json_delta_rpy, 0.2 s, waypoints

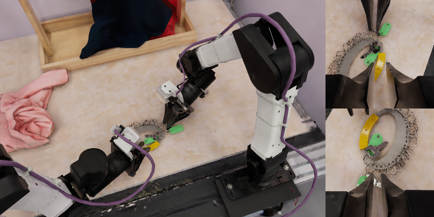R 234 -116 31, -32 81 -49, 93 37 1, 13. L 166 -26 58, 49 -84 -24, -87 -50 0, 20. Camera -118 3 724, 50 -15 -85, -30 -95 -1

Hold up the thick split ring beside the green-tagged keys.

{"right": {"position": {"x": -0.4, "y": 3.7, "z": 0.1}, "rotation": {"roll": 0.0, "pitch": 0.0, "yaw": 0.1}, "grip": 0.14}, "left": {"position": {"x": 0.3, "y": 0.6, "z": 0.6}, "rotation": {"roll": 0.0, "pitch": -0.2, "yaw": 0.1}, "grip": 0.23}}
